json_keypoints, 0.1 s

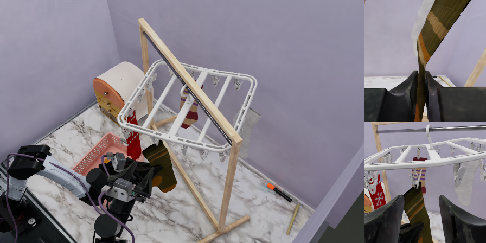R 277 -157 468, 86 29 42, 32 -95 0, 50. L 384 -102 305, 88 -27 40, -40 -87 30, 11. Camera -86 -638 1371, 48 43 -76, 67 -74 0
{"right": {"points": [173.8, -192.6, 418.3, 265.7, -124.3, 468.3, 288.1, -190.6, 468.6]}, "left": {"points": [278.4, -70.0, 257.4, 377.4, -115.9, 309.8, 390.0, -88.6, 300.5]}}

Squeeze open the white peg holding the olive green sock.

{"right": {"points": [173.8, -192.7, 418.3, 265.7, -124.5, 468.5, 288.1, -191.0, 468.8]}, "left": {"points": [274.6, -78.3, 254.4, 375.9, -119.1, 305.2, 384.1, -102.2, 298.5]}}
